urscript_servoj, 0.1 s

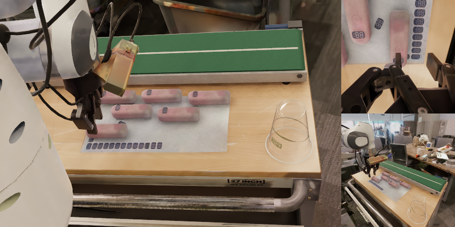R joints -7 6 25 -145 6 151 -78, 434 162 64, 0 11 -99, -100 -3 0, 40. Camera -120 -195 697, 66 22 -72, 15 -98 -16
servoj([-0.1236, 0.0985, 0.4449, -2.5333, 0.1049, 2.6356, -1.3581])
rq_move(137)

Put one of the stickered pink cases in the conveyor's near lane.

servoj([-0.1042, 0.1164, 0.4231, -2.5049, 0.0027, 2.6170, -1.2623])
rq_move(136)
